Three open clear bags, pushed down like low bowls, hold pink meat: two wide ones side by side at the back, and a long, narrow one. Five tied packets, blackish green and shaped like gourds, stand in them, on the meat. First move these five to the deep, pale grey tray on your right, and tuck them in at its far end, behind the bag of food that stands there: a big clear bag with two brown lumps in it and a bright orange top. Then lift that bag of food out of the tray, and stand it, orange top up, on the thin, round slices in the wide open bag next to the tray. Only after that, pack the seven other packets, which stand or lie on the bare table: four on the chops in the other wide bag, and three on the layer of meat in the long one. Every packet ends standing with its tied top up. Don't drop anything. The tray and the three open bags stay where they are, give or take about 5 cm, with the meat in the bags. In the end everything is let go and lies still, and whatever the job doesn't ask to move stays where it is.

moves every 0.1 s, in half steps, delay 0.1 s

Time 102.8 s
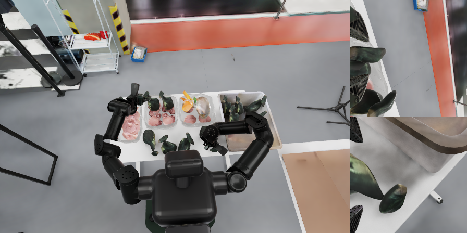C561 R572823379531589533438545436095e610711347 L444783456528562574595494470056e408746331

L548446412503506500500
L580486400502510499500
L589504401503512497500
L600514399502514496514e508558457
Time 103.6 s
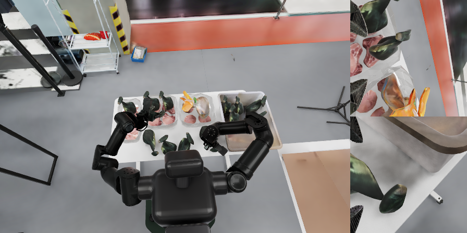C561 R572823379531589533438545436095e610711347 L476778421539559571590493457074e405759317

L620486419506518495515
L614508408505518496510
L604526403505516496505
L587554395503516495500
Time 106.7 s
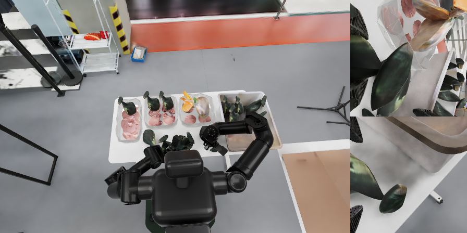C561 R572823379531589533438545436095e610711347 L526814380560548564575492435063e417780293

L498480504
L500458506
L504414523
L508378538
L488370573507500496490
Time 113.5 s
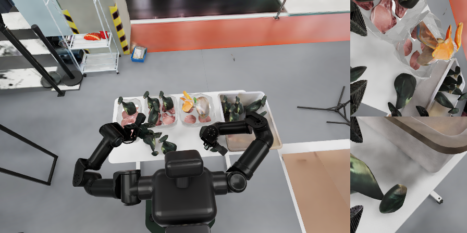C561 R572823379531589533438545436095e610711347 L475785378571563532555478420073e387749294

L503582426493534495500
L500566450493522498500
L498548473494512500500
L499520493
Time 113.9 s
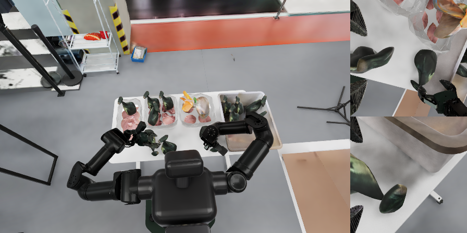C561 R572823379531589533438545436095e610711347 L475798368577562517540475412073e384746288

L500508497
hold
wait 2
L515508505
L530520511500498497500
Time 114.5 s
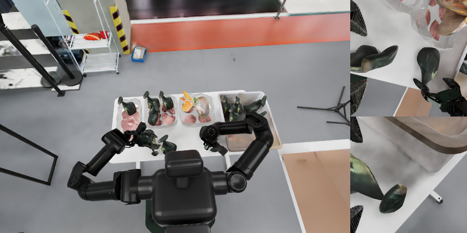C561 R572823379531589533438545436095e610711347 L476800368577562516540474412073e386748289

L546530511
L550536510
L543528508
L534522506
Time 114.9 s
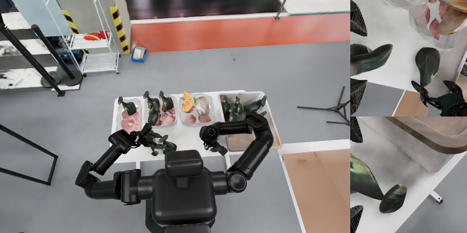C561 R572823379531589533438545436095e610711347 L485806370577561517540474412073e390755292

L522516505500500500460
L518512503499500498460
L508506504500500500460
L501502502500500500460
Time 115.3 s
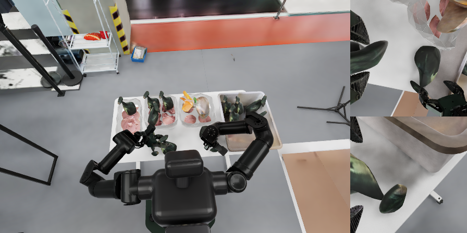C561 R572823379531589533438545436095e610711347 L489808371578561516540473412036e393759294

L498502501498500501464
L500500500498500501472
L500500500500500500475
L499502498500500500475
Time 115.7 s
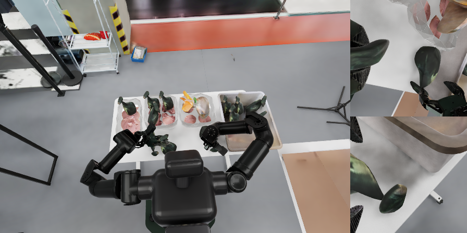C561 R572823379531589533438545436095e610711347 L489808371577561517540473412026e393759294

L499502498500500500475
L499500498
L500500500
L498478501
L498454504
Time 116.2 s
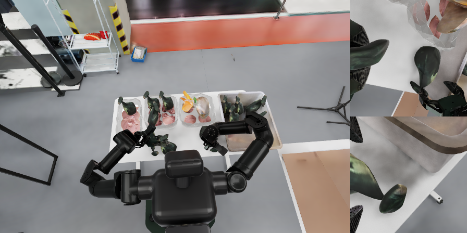C561 R572823379531589533438545436095e610711347 L488808370577562516540472413025e393758296

L495410531
L489380552
L462378579507498499490
L437392593506498498490
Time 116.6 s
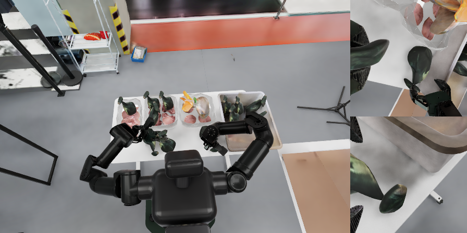C561 R572823379531589533438545436095e610711347 L486793375577562514540471413025e393755301

L412414601506496500490
L405426599506496500490
L402438594503496500490
L397444592503494500490
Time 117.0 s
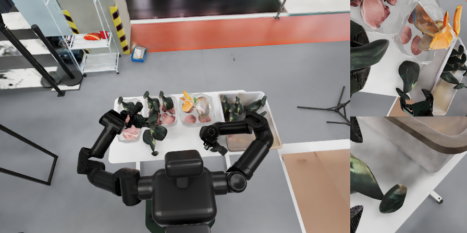C561 R572823379531589533438545436095e610711347 L467776395577562516540472413025e391745311

L389458589503488500490
L385466584503484500490
L380478578503478500490
L380482575504474499490
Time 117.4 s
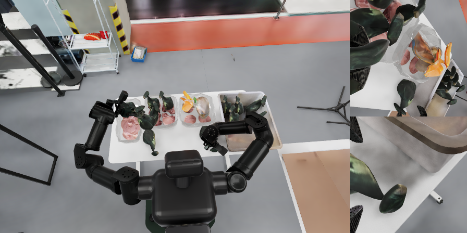C561 R572823379531589533438545436095e610711347 L443771412575562525550473418025e391738316

L377486565502470499490
L373488558502466499490
L375504554502466499490
L375522551502464499490
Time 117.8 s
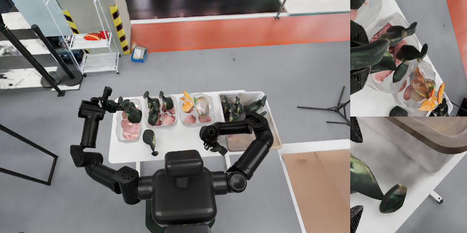C561 R572823379531589533438545436095e610711347 L417772424567562541567473431025e391736318

L416556534502470499490
L456582519502476499490
L491574505500484497490e510546484
L500552500502490499490e508538485
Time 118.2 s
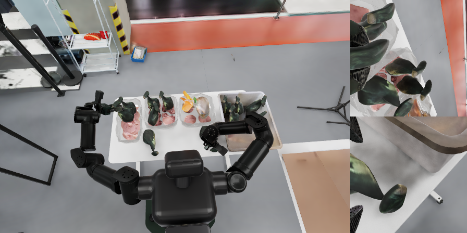C561 R572823379531589533438545436095e610711347 L405787428557563553579473446025e392739317

L505514503
L504498502
L504488505
L502490506
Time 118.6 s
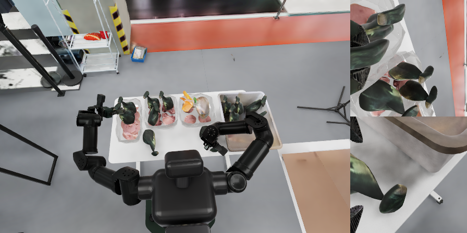C561 R572823379531589533438545436095e610711347 L406790428557562554580473447025e392743315

L501490504
L501490504
L501490504
L501494504
L501496502
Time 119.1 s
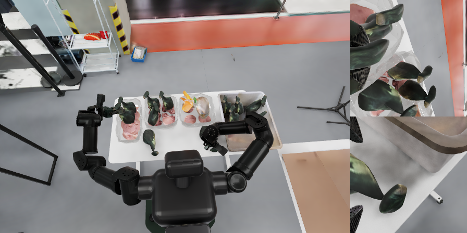C561 R572823379531589533438545436095e610711347 L406789429557561555580473447025e392743315

hold
hold
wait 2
L497522500499498498490
L496542501499494498490
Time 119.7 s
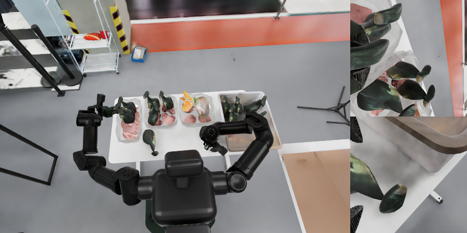C561 R572823379531589533438545436095e610711347 L405789429557561555580473447025e393744316

L497564500
L499572498
L497564497
L502550496
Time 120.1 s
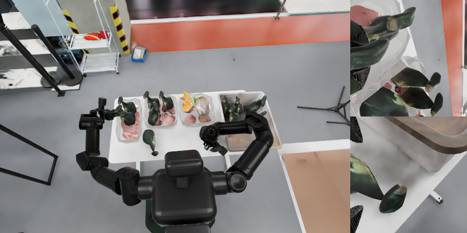C561 R572823379531589533438545436095e610711347 L404802429556561556581473449025e395747316

L502534499
L503526497
L503516497498498501540
L502508499498500501540
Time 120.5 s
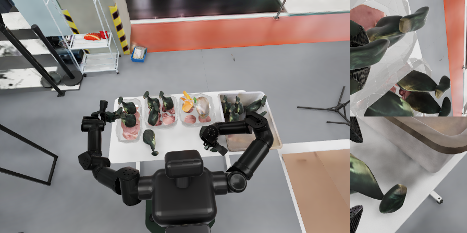C561 R572823379531589533438545436095e610711347 L405806429555561556582473449029e396749316

L500504497500500500536
L499506498498500501518
L500506497498500501507
L500506497
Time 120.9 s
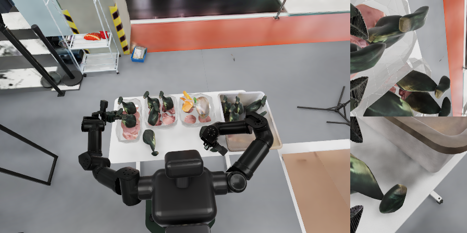C561 R572823379531589533438545436095e610711347 L405806429555561557582473449065e396749316

L500506497
hold
hold
hold
